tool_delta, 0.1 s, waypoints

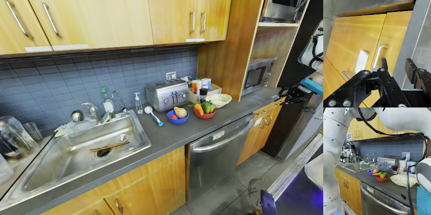R 790 362 659, -44 82 36, -57 -57 59, 33. Camera 538, -5 43 90, 99 11 0

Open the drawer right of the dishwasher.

R483452537470475518499
